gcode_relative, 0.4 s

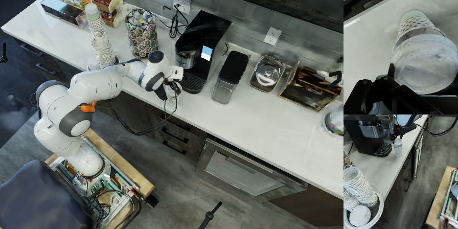R 595 -63 150, 29 -8 -95, 26 96 0, 79. Camera 36 -515 1198, 36 30 -89, 65 -76 1

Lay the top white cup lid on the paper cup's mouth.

G91 G1 X-0.2 Y0.3 Z-0.8 A0.0 B0.0 C0.0 S68.6
